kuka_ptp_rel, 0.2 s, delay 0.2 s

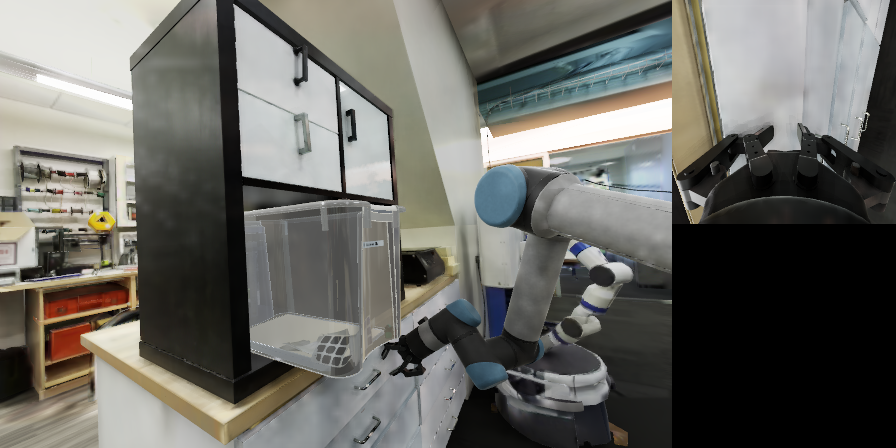R joints -216 -23 93 -207 -64 68, 751 -245 -116, 79 -3 -62, -62 2 -79, 40. Camera 398 527 281, 55 -83 4, -83 -55 -6

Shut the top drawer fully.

PTP_REL {A1 -0.23, A2 -0.15, A3 0.77, A4 -0.51, A5 0.17, A6 -0.18}
GRIP(39.6)
